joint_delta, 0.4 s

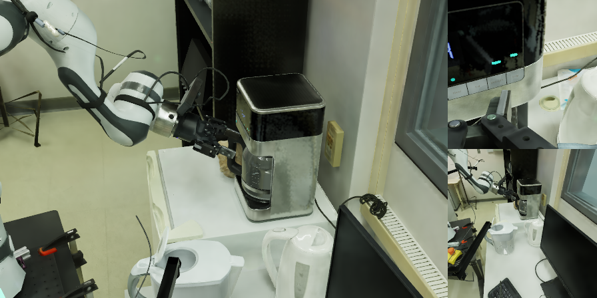R joints 19 6 -9 -135 -118 136 -34, 637 -5 262, 80 -50 -34, -53 -85 -1, 84. Camera 130 -1089 1005, 34 78 -53, 92 -40 0

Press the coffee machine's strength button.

R495537494543504513490499
